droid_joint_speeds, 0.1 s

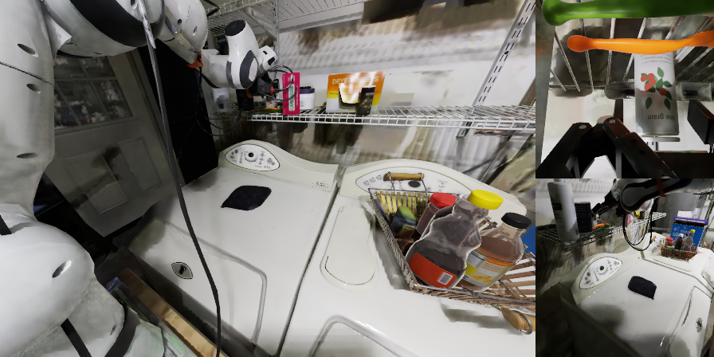R joints 10 26 -3 -86 6 166 -6, 860 116 368, 78 12 -62, -16 99 0, 62. Camera 62 -322 441, 74 44 -51, 48 -87 -6

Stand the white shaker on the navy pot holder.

[0.00, 0.17, -0.01, 0.23, 0.00, -0.07, 0.00, 0.29]
